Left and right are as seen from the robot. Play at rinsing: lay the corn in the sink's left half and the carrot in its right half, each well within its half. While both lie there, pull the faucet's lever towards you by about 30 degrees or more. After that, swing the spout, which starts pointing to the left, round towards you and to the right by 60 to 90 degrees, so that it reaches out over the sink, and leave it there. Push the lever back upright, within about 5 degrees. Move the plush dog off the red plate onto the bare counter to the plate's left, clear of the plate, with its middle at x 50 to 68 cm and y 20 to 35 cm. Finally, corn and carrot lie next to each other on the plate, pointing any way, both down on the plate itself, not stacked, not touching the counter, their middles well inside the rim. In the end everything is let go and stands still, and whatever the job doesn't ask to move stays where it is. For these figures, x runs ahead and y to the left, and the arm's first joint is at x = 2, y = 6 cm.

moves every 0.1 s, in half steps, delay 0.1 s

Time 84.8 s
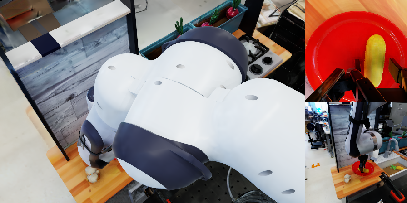C556 R472728358505600506494507400051e510573297

R497502497
hold
hold
hold
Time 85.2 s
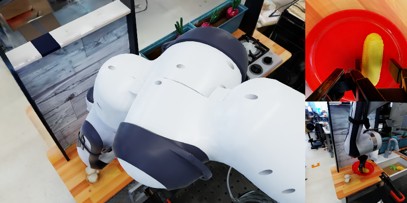C556 R471728357505600506494506400051e510573297

hold
hold
hold
hold
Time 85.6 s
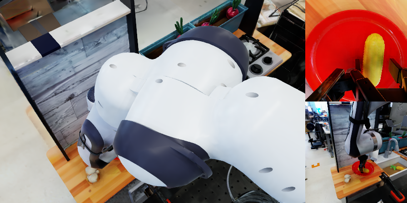C556 R471728358505600506493506400051e510572297

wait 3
R502452500
R502406500
R533378510500500500512
R570364515498500500512
R602392512495500497510
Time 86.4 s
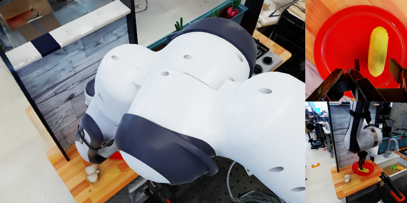C556 R470720361502600508493509401057e512568297

R619426510492498498500
R623456509492498498500
R594474502492496498500
R583480504494496501500
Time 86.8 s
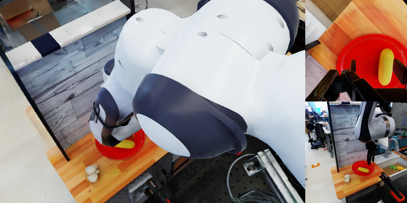C556 R483711366503600508491508401063e518557299

R579480505495494503500
R586480511497494503500
R570478507497496503500
R576476508495496503500
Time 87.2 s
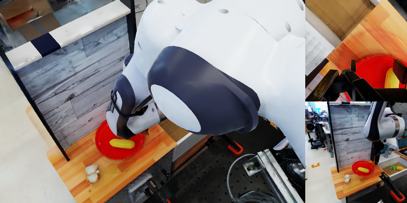C556 R496711370504600506491507401063e524555305

R576476510495496503500
R585476515495496505500
R570476509497496503500
R576476510497496503500
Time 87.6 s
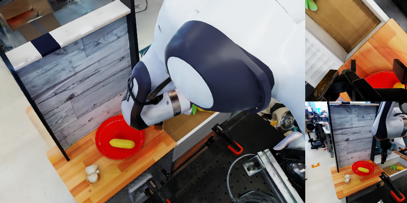C556 R506711373503600505490506401063e529553309

R578476511497494503500
R585478513497494505500
R570478509497494503500
R573478512497496503500
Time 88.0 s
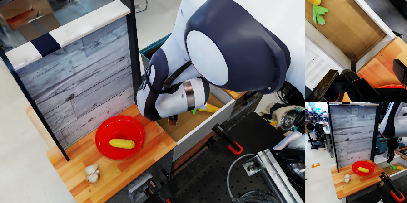C556 R517710377502600505490505401063e535552314

R575478512497496503500
R581478514497496503500
R568478508497494503500
R570480515497494503500
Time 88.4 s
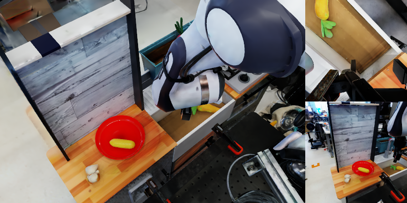C556 R530710382501600504489504401063e543551318

R571480519497494503500
R578482527497496503500
R561482521497496503500
R559484529495496503500
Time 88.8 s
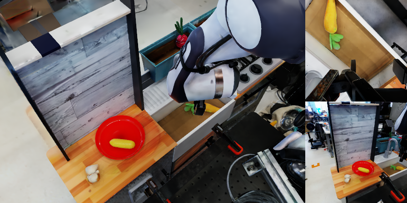C556 R541709387500600504489504401063e550550322

R557486537495494505500
R563488546495494505500
R551492537493496504500
R551502543493496502500
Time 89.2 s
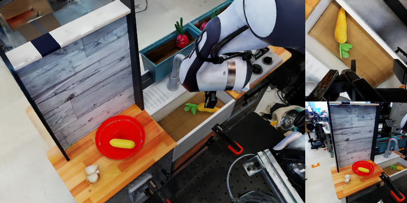C556 R550707393499600504489504401063e557551325

R547512551493496502500
R549520561493494502500
R538522548493494502500
R523542551493494504500
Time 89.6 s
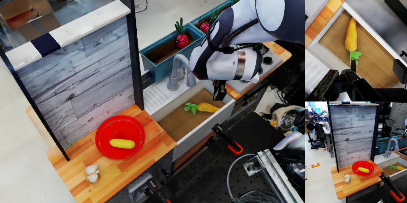C556 R558707401498600503488503401063e562553328

R506560551493494504500
R495576556495494505500
R493564544495494503500
R488574534495496503500
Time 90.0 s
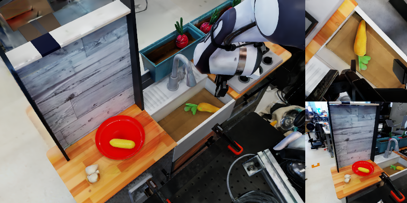C556 R561714408497600503488502401063e564561332

R479582528493496502500
R473588524493496502500
R476576521495496503500
R480570514
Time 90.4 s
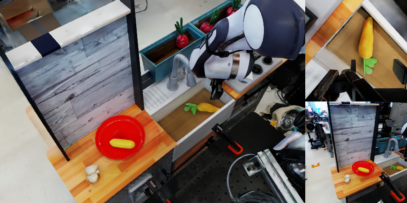C556 R558724412496600502489501401063e564571336

R484562508
R486552505
R486546505
R489538503
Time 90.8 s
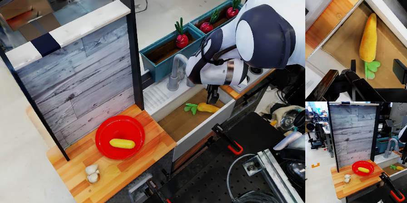C556 R557733412496600501490500401063e563579338

R489532503
R491528504
R491526502
R491524502
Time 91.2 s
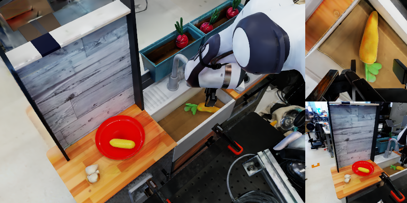C556 R556737412496600501490500401063e563583339

R491524502
R493520502
R493514502
R495510503
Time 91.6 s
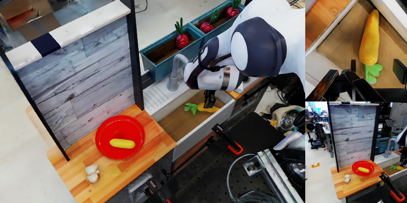C556 R555740412495600500490500401063e563586339

R496506501
R496504501
R496504501
R496504499
R496504499
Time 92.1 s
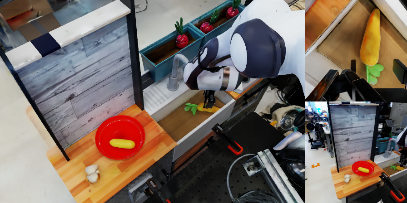C556 R555740413495600501490500401063e563587339

hold
hold
hold
hold
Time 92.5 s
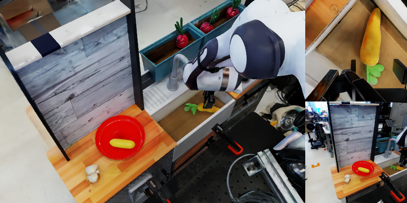C556 R554741413495600501490500400063e562588339

hold
R498528500502502500500
R496558501506504499500
R495580503511504498500
R496576507511504498500
R496564509508504500500
R497538514506502499500
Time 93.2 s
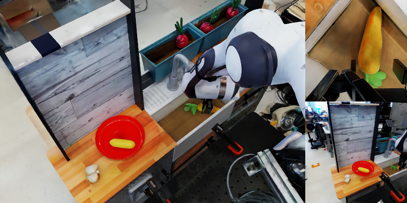C556 R554750411496600502489502401063e562595339

R498518518506502501500
R498504518506502501460
R499500514504502501460
R500500510504502501460
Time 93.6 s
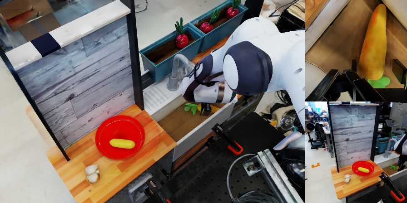C556 R554754412496600503489503401056e562599339

R501500506504502501460
R501502502502502500460
R501502502502502500467
R502502500502500500474
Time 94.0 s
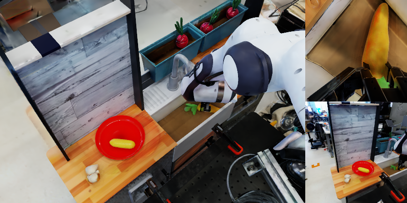C556 R554754413495600504488504401026e562600339

R502502500502500499474
R500500500500500500474
hold
hold
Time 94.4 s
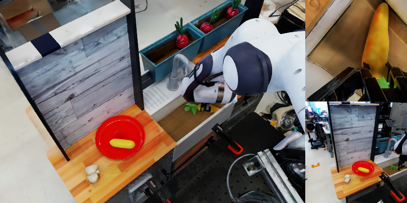C556 R554754413496600505488504401026e562599339

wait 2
R500496498
R500494500
R500448502
R501402504
R501404502
R502420490
R506450477
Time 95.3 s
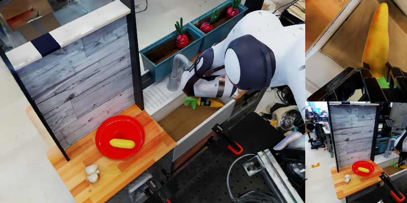C556 R553746417495600507488507401026e562595339

R508474469494498499490
R508486469494498499490
R506488475
R504486483
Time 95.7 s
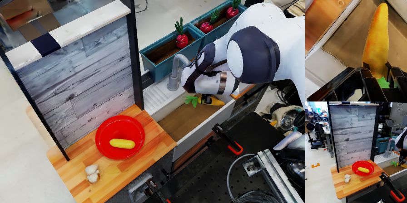C556 R553743416495600506487505401026e562590339

R502486490
R501488496
R500494498
hold
